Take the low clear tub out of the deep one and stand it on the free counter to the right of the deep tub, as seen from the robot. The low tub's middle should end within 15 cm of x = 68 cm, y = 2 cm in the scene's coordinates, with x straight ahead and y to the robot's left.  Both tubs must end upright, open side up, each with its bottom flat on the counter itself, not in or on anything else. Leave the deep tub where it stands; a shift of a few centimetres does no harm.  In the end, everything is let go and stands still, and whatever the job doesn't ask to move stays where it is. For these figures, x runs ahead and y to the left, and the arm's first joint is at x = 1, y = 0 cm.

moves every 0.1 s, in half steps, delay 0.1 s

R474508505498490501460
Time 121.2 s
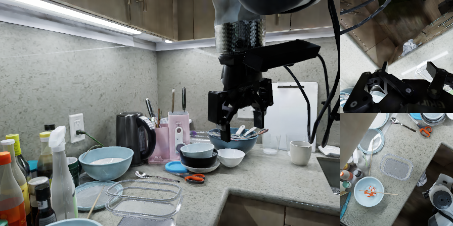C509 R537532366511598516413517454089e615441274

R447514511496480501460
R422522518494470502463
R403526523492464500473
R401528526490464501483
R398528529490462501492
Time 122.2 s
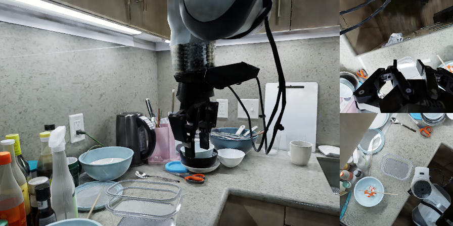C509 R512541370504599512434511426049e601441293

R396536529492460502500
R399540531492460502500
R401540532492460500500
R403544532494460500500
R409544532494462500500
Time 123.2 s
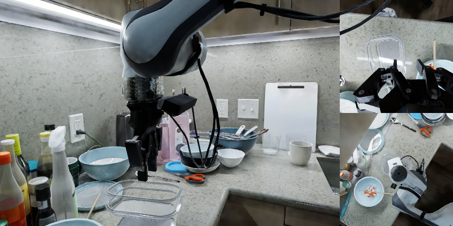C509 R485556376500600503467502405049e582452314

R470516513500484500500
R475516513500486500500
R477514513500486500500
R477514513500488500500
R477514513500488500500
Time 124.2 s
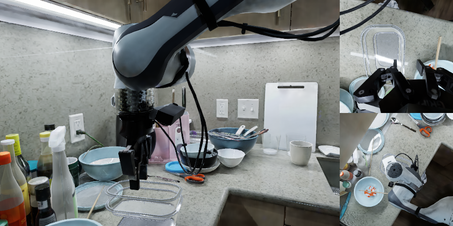C509 R480562377499600500477500403049e578456319

R491498507
R491498507
R493498506
R495500504
hold
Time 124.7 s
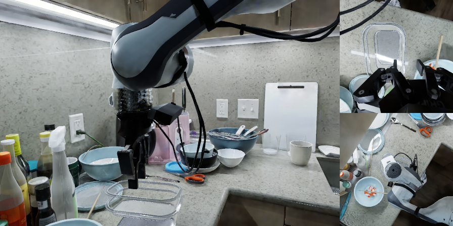C509 R478562378499600502479501402049e577457319

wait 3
R504498499
R504498499
R504498499
R504498499
hold
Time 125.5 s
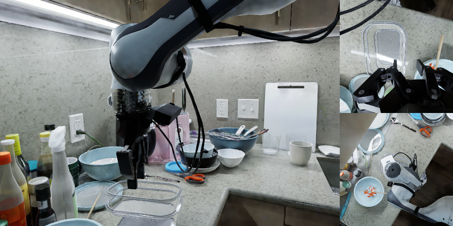C509 R478562378499600502480501402049e576457320

hold
R498526499501502502500
R491552498501504502500
R489570499
R490582501502506501500
R492572502503508503500
R494558502503508503500
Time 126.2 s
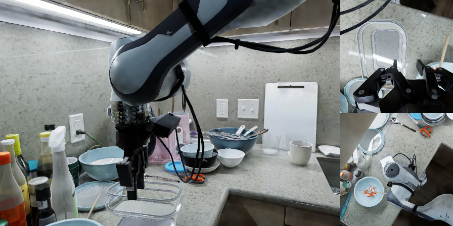C509 R478570377500600500480500402049e575460322

R495538504503506503500
R497524505505506503500
R497514505505506503500
R499508504505506503500
R499506504505506503460
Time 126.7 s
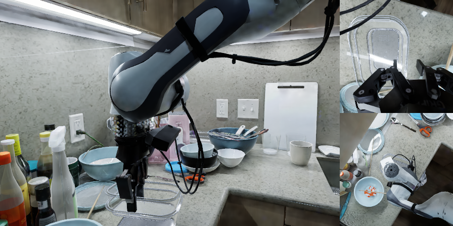C509 R477576377500600500480500402049e573462324

R499506504505506503460
R499506504505506503460
R501506502505506503464
R502504501502504501474
R504500499502502501483
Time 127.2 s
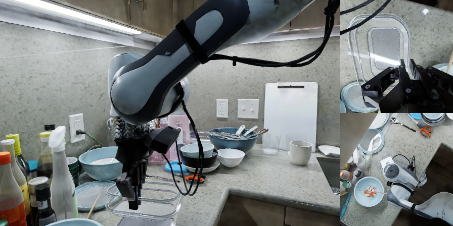C509 R476577378499600502478501403013e573462324

R504496499500500500493
R503496495
R503494495
R503494495
R503494495
R501496498
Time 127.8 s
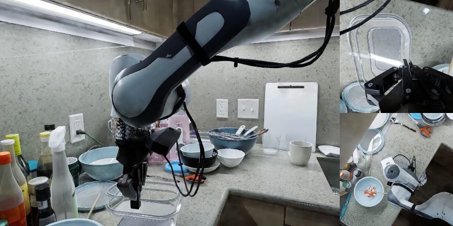C509 R477577378499600502477502403005e573462323

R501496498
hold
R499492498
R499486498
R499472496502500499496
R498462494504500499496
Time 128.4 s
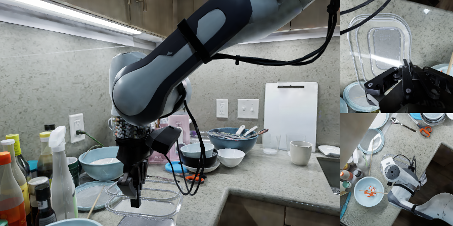C509 R477576378499600503477503403005e573461322

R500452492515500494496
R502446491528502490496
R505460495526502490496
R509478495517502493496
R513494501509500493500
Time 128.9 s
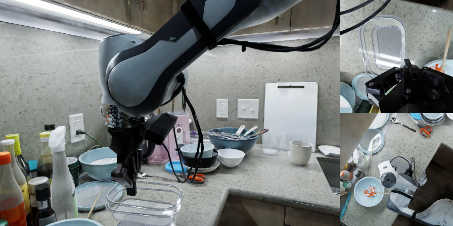C509 R475567376500599513477513403000e574458318

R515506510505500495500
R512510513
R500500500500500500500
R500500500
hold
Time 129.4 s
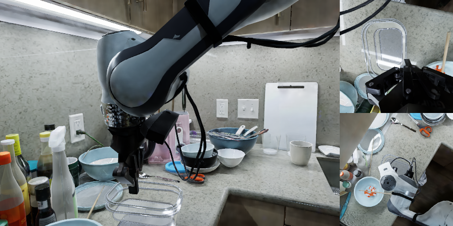C509 R476566376501599516478515404000e575457316

hold
R498500499500500500540
R498500499500500500540
R498500499500500500540
R498500499500500500536
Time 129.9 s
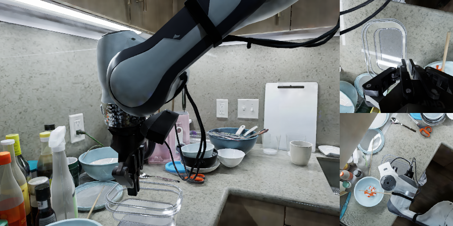C509 R476566376501599516478516404017e575457316

R498500499500500500528
R498500499500500500519
R498500499500500500510
hold
hold
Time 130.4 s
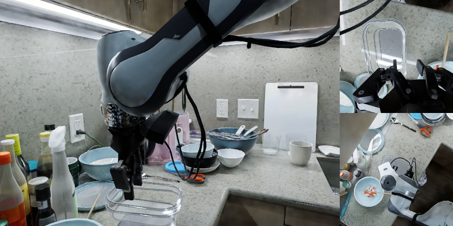C509 R476566376501599516478516404050e575457316

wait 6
R502518501499498502500
R504534501
R504544501499496504500
R503548503500496506500
R500546508500496506500
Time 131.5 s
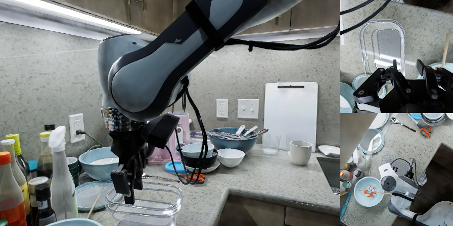C509 R477569375501599515478515404050e575457317

R501540510499496504500
R499534513
R497530513
R495528512
R495526512
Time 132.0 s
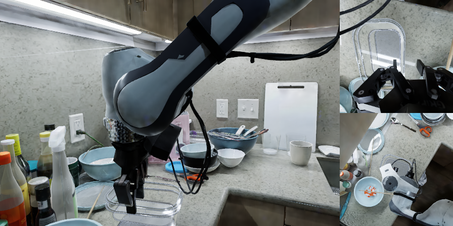C509 R477575375500599514479514403050e574458318

R497524511
R497522513
R497518513
R497514513
R497512511501498504460
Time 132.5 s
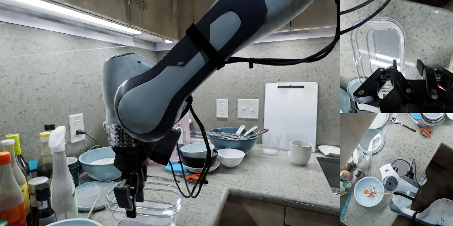C509 R477577375500599514479514403050e573459319

R497510511501498504460
R499510511501498504461
R500508506501498502471
R501504504500498500480
R500500500500498500489
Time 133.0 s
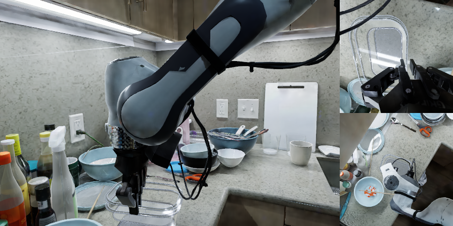C509 R477578377498599515479514403013e573460320

hold
hold
R499498496
R499498496
R499498496
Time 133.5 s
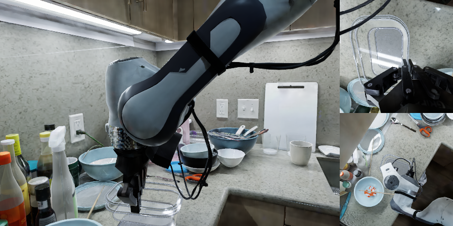C509 R477578377498599515480514403007e573460320

R499498496
R499498496
R499498496
R499498496
R499498496
R499498496
R499498496
R499498496
hold
hold
R499502498
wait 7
R501528504
R501530504
R501532504
R502526506
R500522508
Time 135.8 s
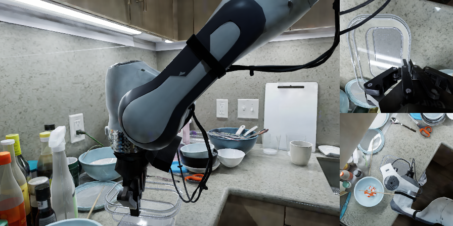C509 R477580376498599515480514403007e572460320

R500522508
R500524508
R500524508
R500524508
R500524508
R501526510500502500493
R500524508500502500493
R500524508500502500494
R500524508
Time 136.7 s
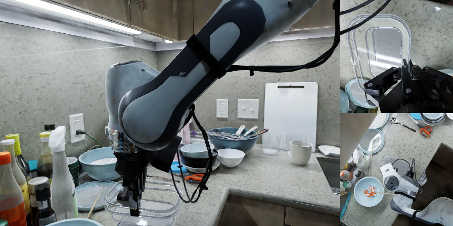C509 R477580376498599515480514403006e573460320

R500524508
R500524508
R500524508
R500524508
R500524508
R500516508503500510495
R498516509505498519495
R498514507506498527495
R498510507507496533495
R498508507506496536495
R497508505505494534495
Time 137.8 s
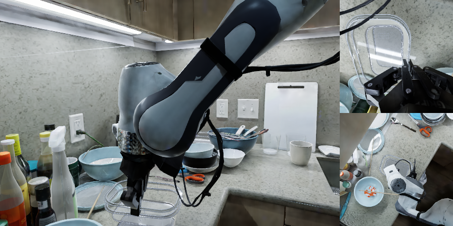C509 R477580377488598518479515403006e575457319

R497508505505494534495e523490506
R499508504506494536495
R505510503503496524495
R504510501501496512495
R504510501
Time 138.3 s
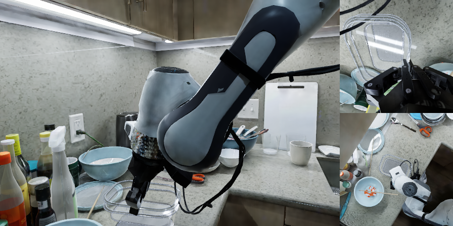C509 R476579377471593521478515404006e578456318

R506510500
R506508500
R506508498
R500500500500500500495
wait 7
R500494500
R500490500
R500478500
R500466500
R500448500
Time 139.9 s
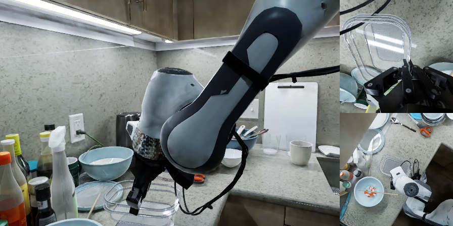C509 R476579377470593521478515404005e579455318

R502432499
R505414505
R508402508
R508418508
R508440508
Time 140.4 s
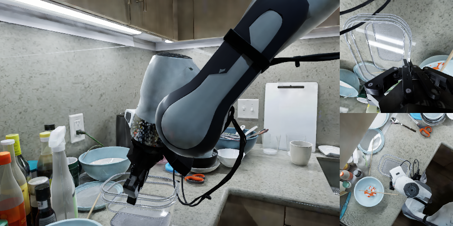C509 R475571376469593521477514404005e582453316

R508462506
R508476506
R507480509
R507480509
R504480507
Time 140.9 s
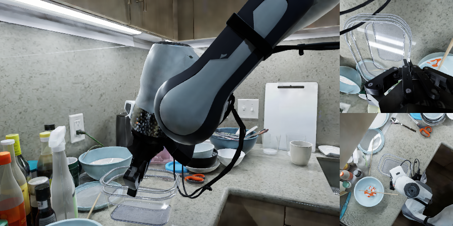C509 R475567376470593521477514404005e583451314

R502480506
R499486502
R498494501
hold
R498504501
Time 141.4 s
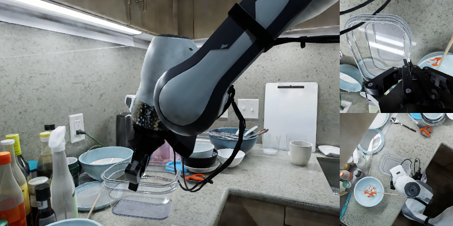C509 R476564377470593521478515404005e585450313

R498504501
R498504501
R498504501
R498504501
R498504501
R498504501
R498504501
R498504501
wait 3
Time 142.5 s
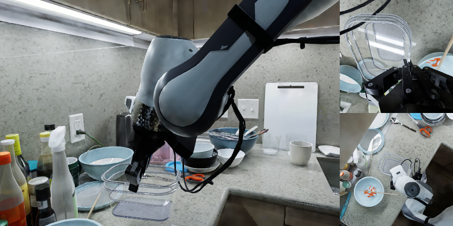C509 R476565377470593521478515404005e584450313

R497498503
R497498503
R499522502
R499544502
R499564502
R501574502
R501566502
R499554498
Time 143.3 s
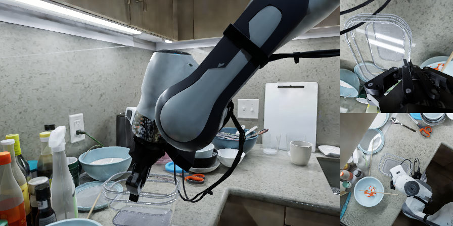C509 R476573377470593520479514403005e582453316

R499534498
R499518498
R499506498
R502504499
R502504499504502501514
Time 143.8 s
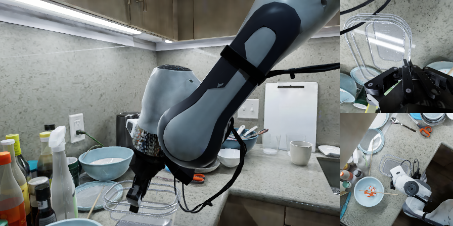C509 R476578377470593519479513403005e579455319

R502504499504502501508
R502504499504502501507
R503506497
R508506498
R508506498
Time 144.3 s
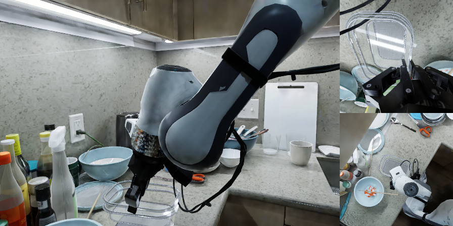C509 R475578377469593522478515404012e579455318

R508506498
R505504496
R503502497
hold
hold
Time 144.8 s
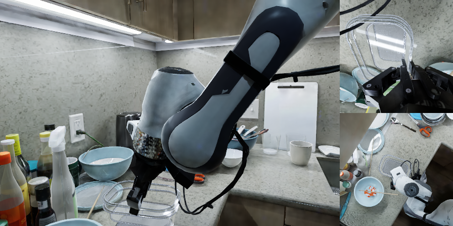C509 R476579377470593522478515404012e579455318

R511496495497502488500
R523494493495502476500
R533492491492504465500
R537492492494506462500
R530490496495506466500
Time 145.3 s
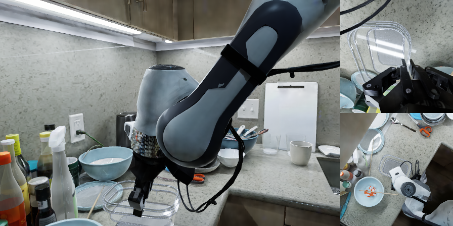C509 R479579376479596520479515403012e579455317

R521492500497504476500
R517492501496502478500
R519496501496502478500
R519496501495502476500
R515496500496502478500
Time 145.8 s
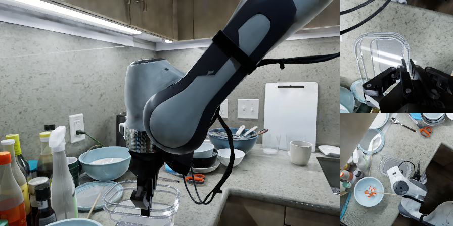C509 R484579375494598518479516404012e578455316

R506498500498502484500
R501502502497502490500
R497504503498502492493
R497504503496500495493
R495504504496500495495
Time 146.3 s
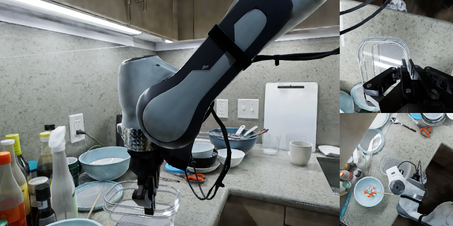C509 R486578375500598518479517404008e577455316

R495502504
R495502504
R495502504
R496502501
hold
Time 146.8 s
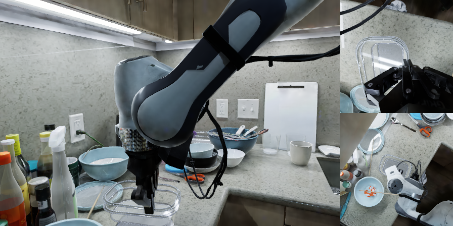C509 R485578375503599517479517404005e576456317

hold
hold
R501500498
R502502499
hold
hold
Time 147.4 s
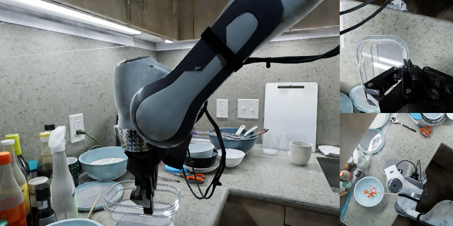C509 R485579375503599517479517404005e576456317

hold
hold
hold
hold
hold
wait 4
